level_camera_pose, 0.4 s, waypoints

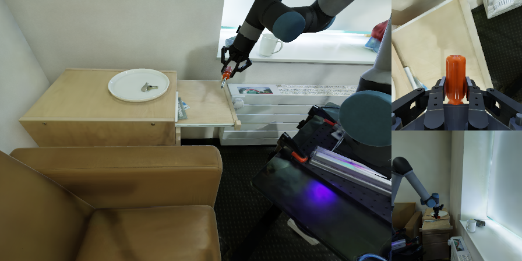R 153 379 729, -31 95 3, 91 30 -29, 28. Camera 516, 4 71 71, 100 -5 0
R538595432469595503591530471028

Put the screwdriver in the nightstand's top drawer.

R555581441450586497586550506000
